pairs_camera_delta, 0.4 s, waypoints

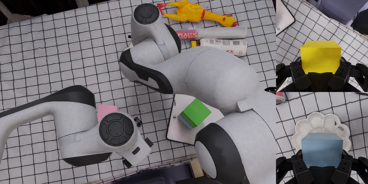R 22 -139 1071, 0 21 98, -7 97 -21, 65. L -45 144 892, 0 21 98, -73 67 -15, 65. Camera 1096, 0 -22 -98

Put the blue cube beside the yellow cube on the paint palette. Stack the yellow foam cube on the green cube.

R: position x=+0 y=-3 z=+5 rotation rx=+0.0 ry=+0.1 rz=-0.2 grip=-40 | L: position x=+3 y=-1 z=-1 rotation rx=+0.0 ry=+0.5 rz=+0.4 grip=-40
